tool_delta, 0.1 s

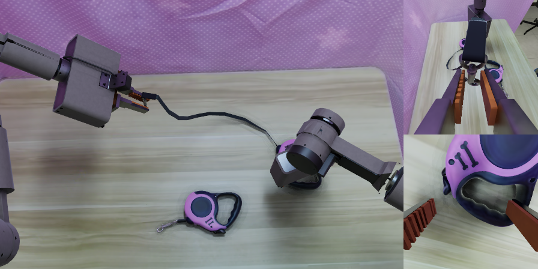R 215 1024 352, 0 100 1, 92 0 38, 68. L -110 767 406, 78 63 -5, -7 0 -100, 14. Camera 1069, 0 91 41, 100 0 0

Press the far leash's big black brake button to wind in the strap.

R498499512500499500501 L500500500500500500486
